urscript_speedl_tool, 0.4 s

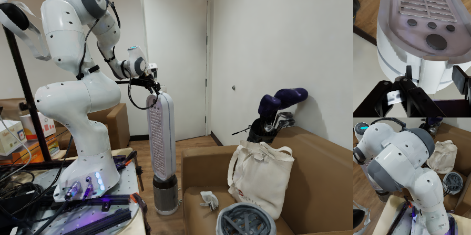R -158 192 1211, 25 83 49, -83 -8 56, 58. Camera 563, -1 30 95, 100 4 0

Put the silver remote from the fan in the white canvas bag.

speedl(in_tool([-0.001, -0.001, 0.002, 0.00, 0.00, -0.01]), a=5)
rq_move(205)
